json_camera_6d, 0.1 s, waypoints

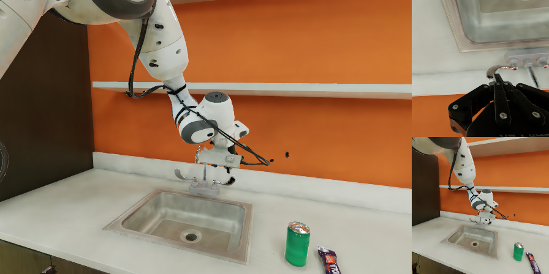R 92 132 807, 17 73 66, -94 -9 34, 0. Camera 538, 3 -99 -16
{"arm": {"position": [0.092, 0.132, 0.807], "rotation": [-0.305, 0.681, -0.666, -0.936, -0.088, 0.340], "gripper": 0.000}}

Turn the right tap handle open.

{"arm": {"position": [0.102, 0.134, 0.815], "rotation": [-0.317, 0.689, -0.652, -0.932, -0.098, 0.349], "gripper": 0.000}}
